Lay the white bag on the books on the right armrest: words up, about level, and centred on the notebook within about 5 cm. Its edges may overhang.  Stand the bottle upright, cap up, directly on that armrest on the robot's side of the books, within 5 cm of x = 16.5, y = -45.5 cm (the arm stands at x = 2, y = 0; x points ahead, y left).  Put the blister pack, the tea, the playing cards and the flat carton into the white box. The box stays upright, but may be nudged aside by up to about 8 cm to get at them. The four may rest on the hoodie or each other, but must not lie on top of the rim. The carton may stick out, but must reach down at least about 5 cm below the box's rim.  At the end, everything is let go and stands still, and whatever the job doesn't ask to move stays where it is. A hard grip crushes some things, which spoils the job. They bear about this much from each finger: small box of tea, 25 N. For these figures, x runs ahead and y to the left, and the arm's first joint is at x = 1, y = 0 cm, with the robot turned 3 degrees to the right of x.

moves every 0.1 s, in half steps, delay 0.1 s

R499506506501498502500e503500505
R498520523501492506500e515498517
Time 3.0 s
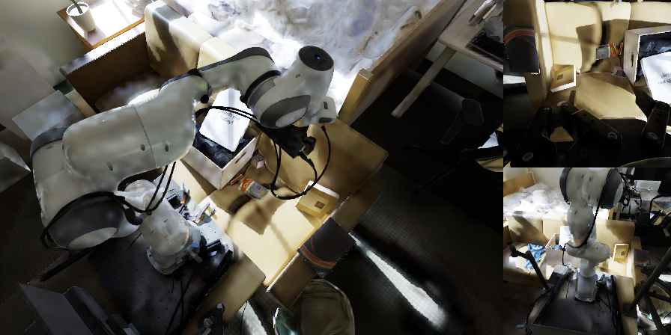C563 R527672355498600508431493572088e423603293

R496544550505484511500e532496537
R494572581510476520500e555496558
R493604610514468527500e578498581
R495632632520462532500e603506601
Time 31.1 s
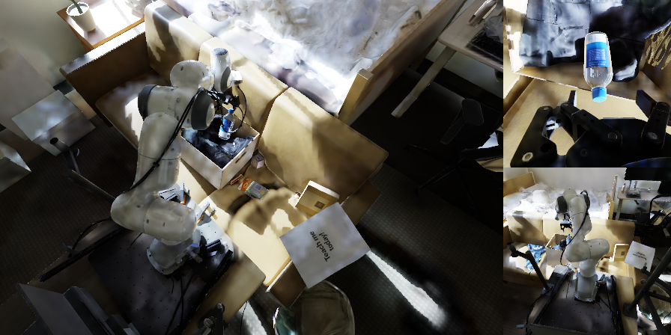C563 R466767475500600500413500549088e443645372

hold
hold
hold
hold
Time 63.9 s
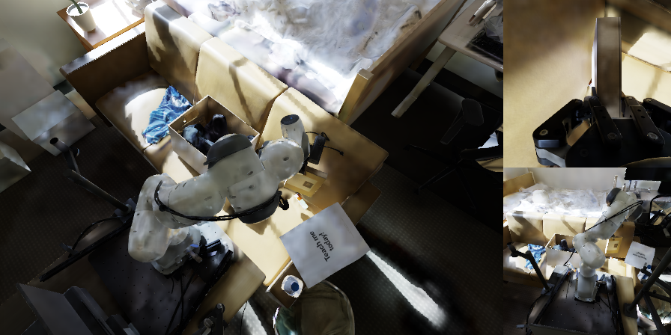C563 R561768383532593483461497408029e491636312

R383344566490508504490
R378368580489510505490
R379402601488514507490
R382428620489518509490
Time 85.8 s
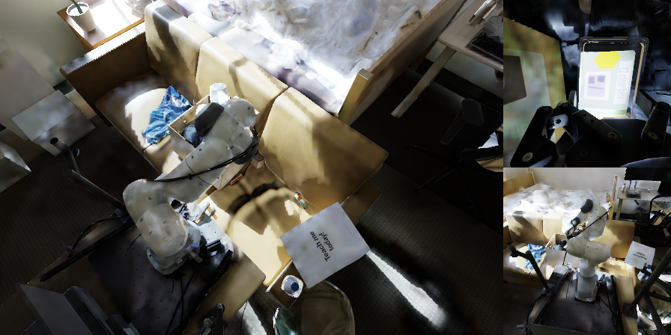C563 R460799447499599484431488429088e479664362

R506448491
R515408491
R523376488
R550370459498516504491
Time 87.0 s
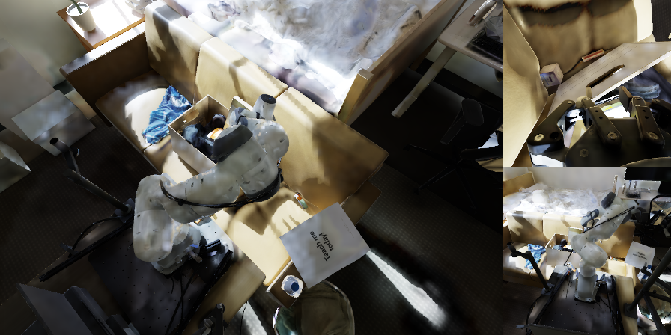C563 R496782414469595496408469477035e497651324

R536588459505584530500
R503632498504584533500
R484662527505586535500
R476678545505584535500
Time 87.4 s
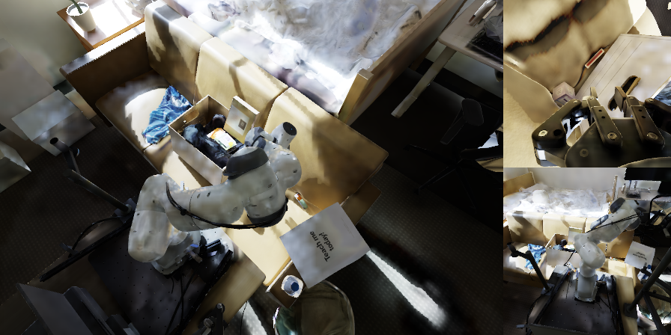C563 R502794407459590510410458508033e502658313

R479686553505584535500
R485674552503578531500
R491662550504572528500
R479628558501554521500
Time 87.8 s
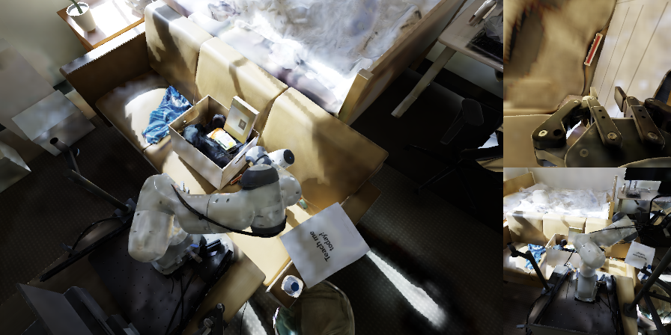C563 R497822410452582532429442541033e506683313

R467600568500540514500
R463566565498526508500
R467542561496516505500
R483524541497510502500e488514550
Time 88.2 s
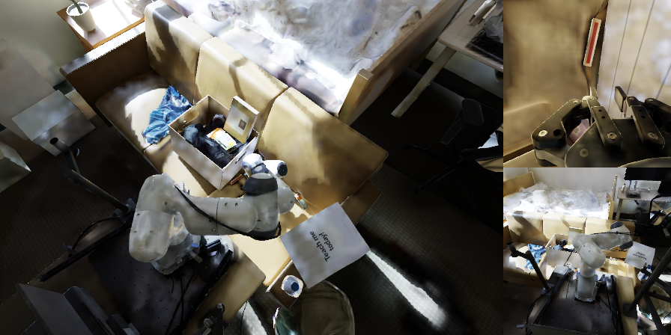C563 R490834418452578541439437549033e505697315

R499512524496508500500e493500538
R507508512496506500500
R509504504
R509504499
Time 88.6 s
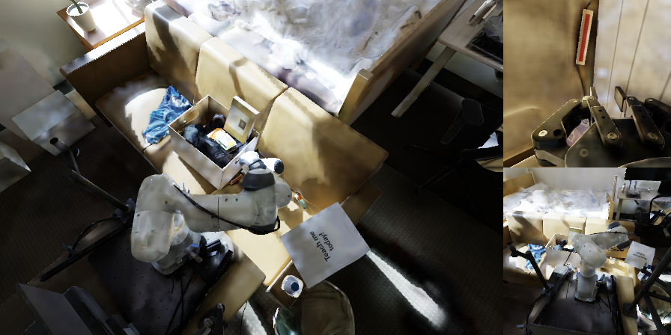C563 R489835421453578541441437551033e504699319

R506504499
R504502500
hold
hold
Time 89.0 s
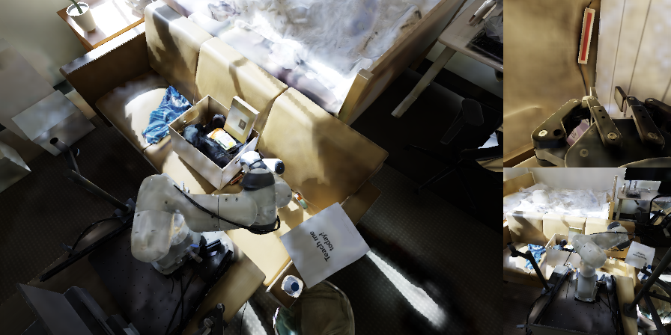C563 R490836421453578541442438552033e504699319

hold
hold
hold
hold
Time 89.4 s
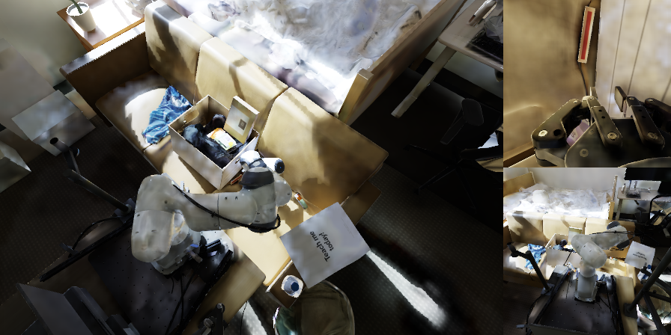C563 R490836421453579541441438552033e504699320

hold
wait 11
R490494504
R481488507
R471482511
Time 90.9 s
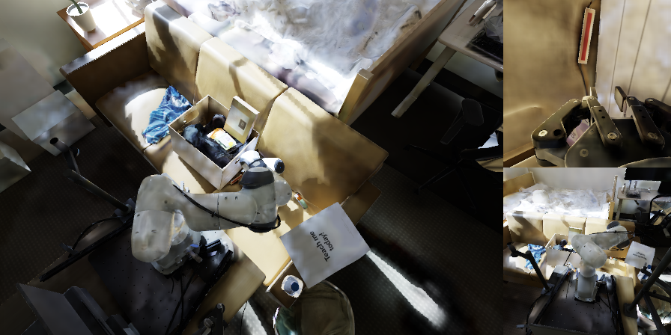C563 R489836421453579540441438552033e504698320

R469480515
R469480522
R469482526
R463484532e493482538
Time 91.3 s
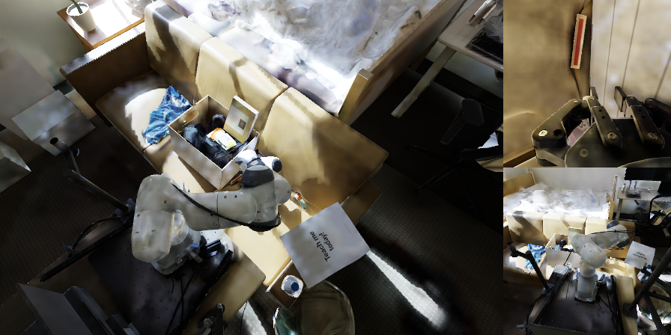C563 R486834421453579540441438553032e504696322

R454484540e490484541
R444482546
R437480553504496500500
R431480555506496501500
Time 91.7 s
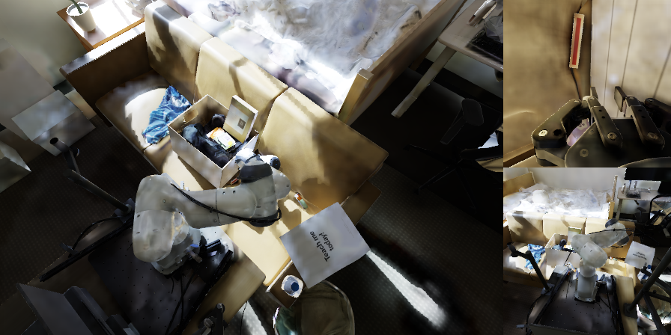C563 R485834423455580539441440554032e504694324

R429482553505498504500
R429482553505500504500
R428482554503500505500
R425482554503500505500
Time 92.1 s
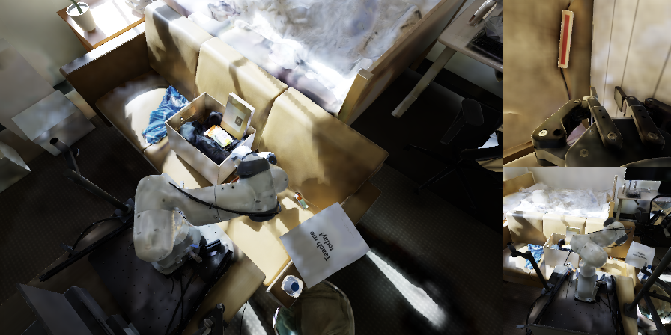C563 R481832427455580539440440553032e503693329

R424482556503500505500
R424482556503500505500
R426482555504500507500
R435484547506500506500
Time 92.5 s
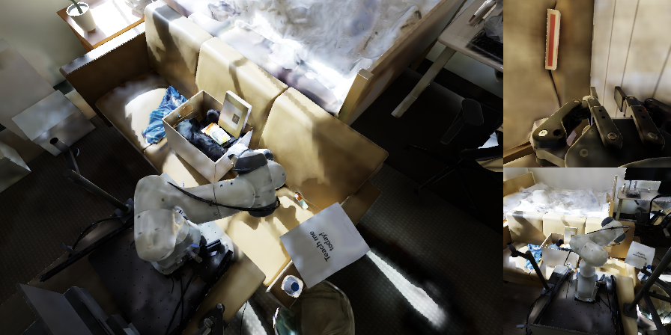C563 R477832430455581539440441553032e502692332

R444486542506500506500e487502529
R450488538506500506500e490502525
R454488536505500504500
R457488534507498503500
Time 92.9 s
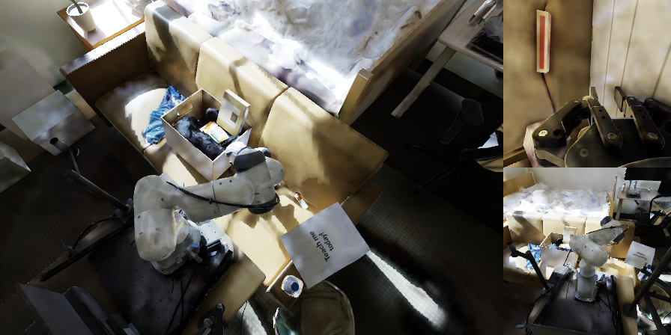C563 R475831431454580539441440554032e501692334

R459488533506496501500
R461490531507496503500
R461490531507496503500
R461490531507496503500
R465498512502498499500
R469506496498500497500
R478520464489504490500
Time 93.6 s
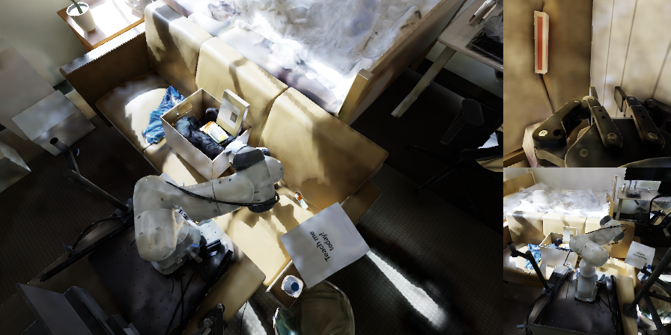C563 R474831431455580539441440555032e500691335

R487536433480508487500
R501546410473512484500
R518546400471514480500
R524536405472512482500
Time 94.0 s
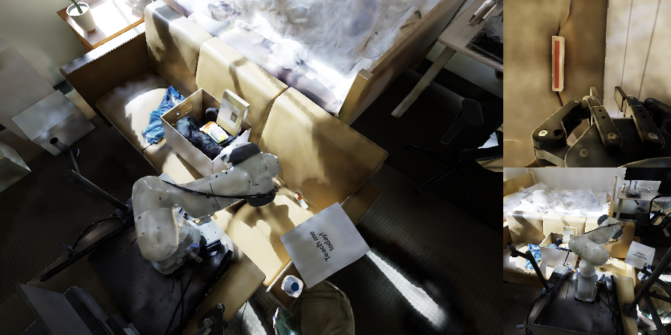C563 R473837421461586533441449563032e499688339

R524530414475512483500
R517520436480508487500
R509514454485506488500
R501506476491504494500
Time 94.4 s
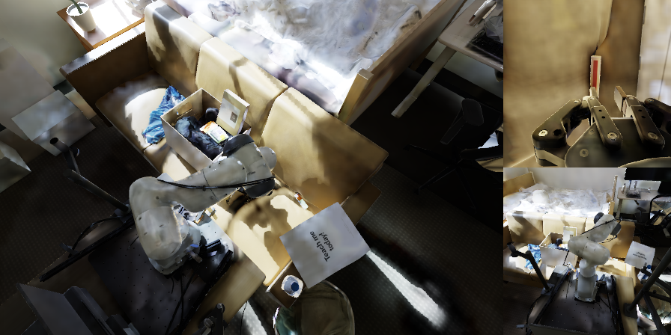C563 R477843408469592524442462572032e496684345

R497502492495502496500
R494500501
R493500504
R492500503
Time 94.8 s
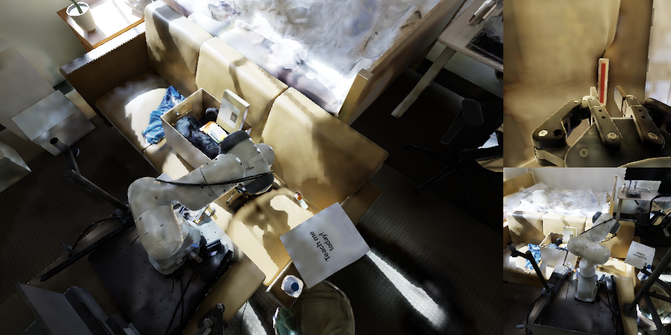C563 R478843406471593521442465574032e494683347

R490500504
R492500503
R495500503
hold
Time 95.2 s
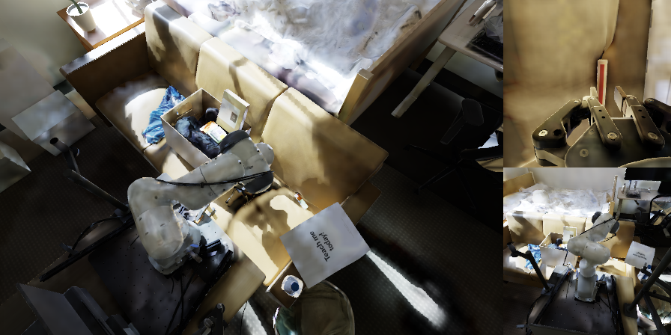C563 R477843406472594521442466574032e494682348

hold
hold
hold
hold
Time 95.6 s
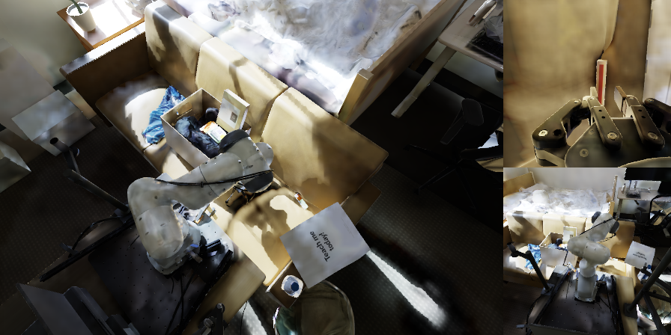C563 R477843406472594521442466574032e494682348

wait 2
R497514502
R493526507502500499500
R489538509
R487548513
R490550514
R493550516
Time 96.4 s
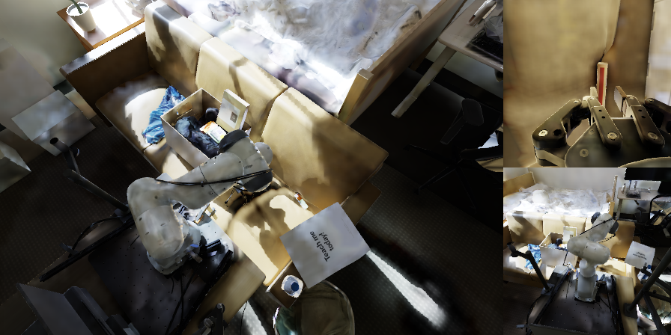C563 R475845406472594521441466574032e493684349

R498544515
R500538514
R500534514
R500532514
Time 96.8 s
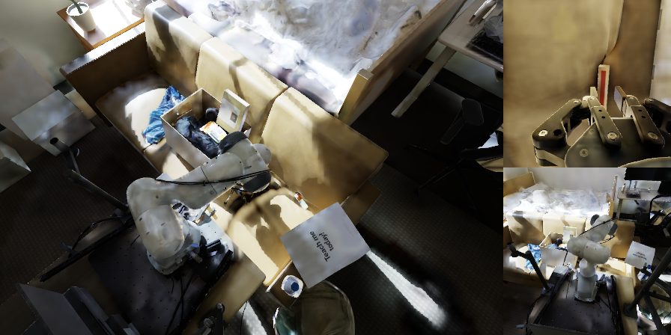C563 R474849406472594521441466574032e492687350

R501528513
R502526511
R502524511502500499468
R503522508502500499468
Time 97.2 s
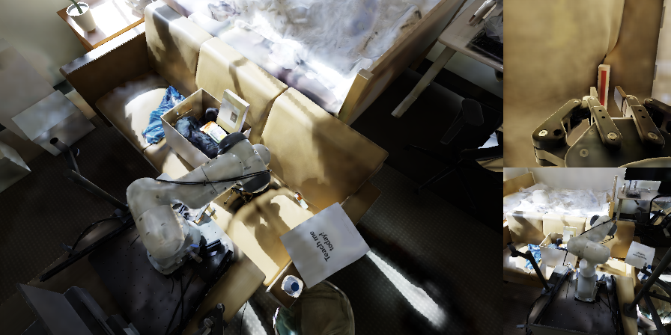C563 R474850407472594521441466574031e492689350

R501520509502500499471
R501520509502500499482
R498518508503500501491
R497518507e499520498
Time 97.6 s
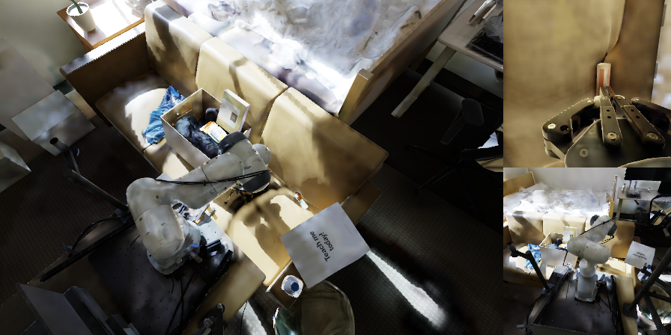C563 R475849407473594521441466573000e492688350

R500500500500500500500
hold
hold
hold
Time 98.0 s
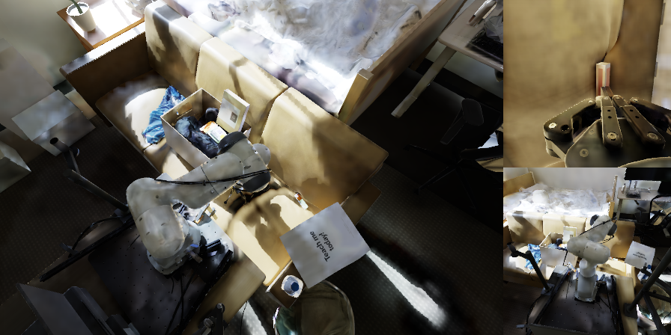C563 R475849407473594521442467575000e492688350

hold
R498504501
R497508502
R493508507
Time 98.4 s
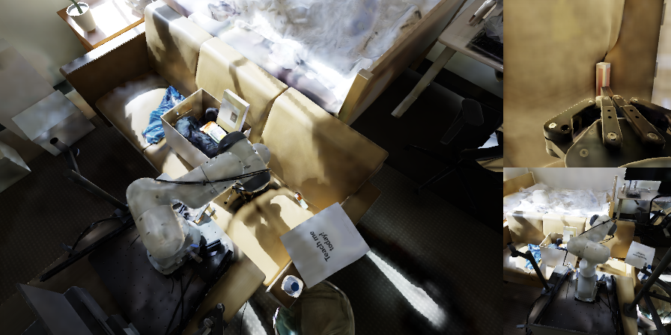C563 R475849407473594521442467574000e492688351

R490508511
R486506516
R483506518
R482500521
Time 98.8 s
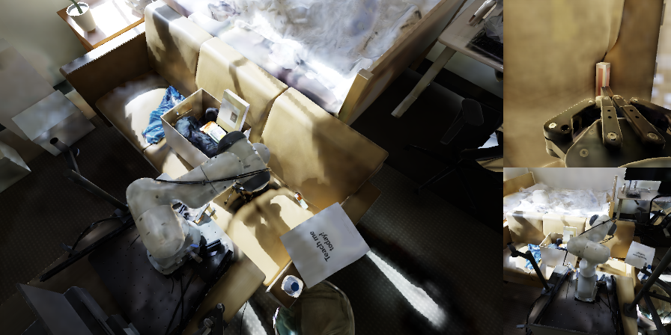C563 R475849407473594521441467574000e491688351

R482494521
R486486516498500504500
R492480510494500506500
R498480501481496512514
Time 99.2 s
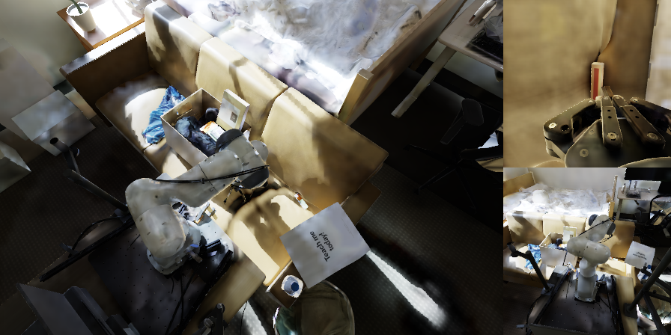C563 R473848410473594521440467573000e490687353

R503480493471492518511
R510482489464490522516
R517482489462490522506
R516488488462490519515
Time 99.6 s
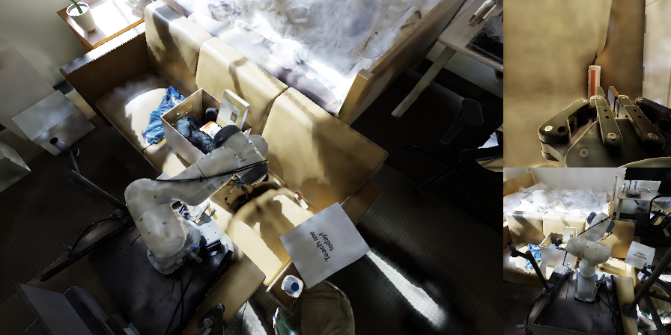C563 R473845409463593506439471573020e488683355

R515492486464490518509
R511498488469492515507
R510502489474496511500
R507508493483500506500
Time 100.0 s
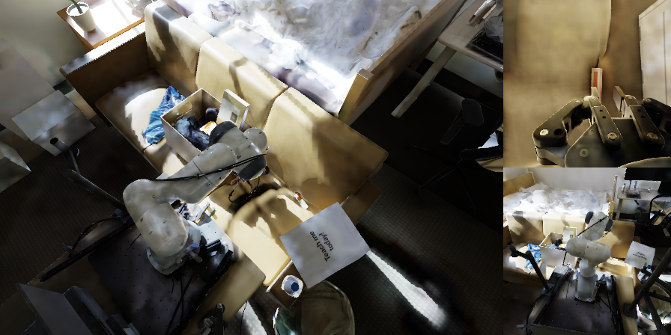C563 R474843407456590492436476573029e486682358

R505514492488502503500
R504516491492504503500
R503516489494504501500
R504514491494504501500
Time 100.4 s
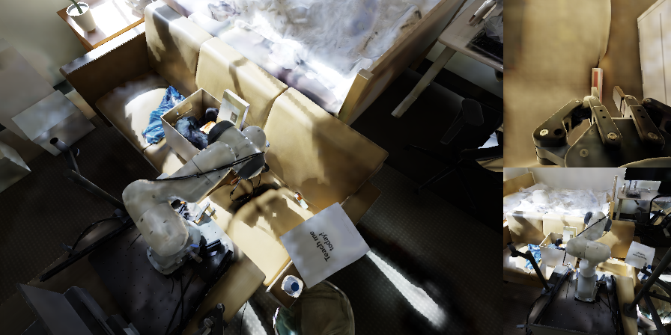C563 R474843407455588488436478573029e485683359

R503512493496502500500
R503508498
hold
hold
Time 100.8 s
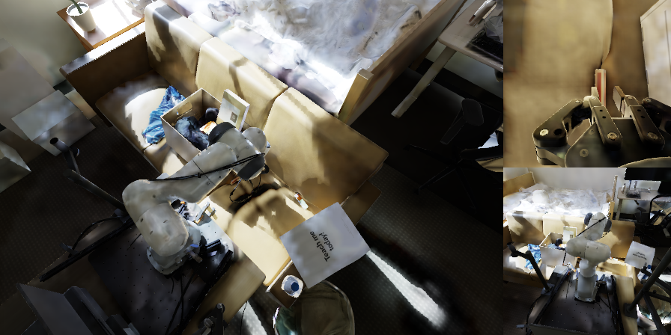C563 R475844406454588487437479575029e485685359

hold
hold
hold
hold
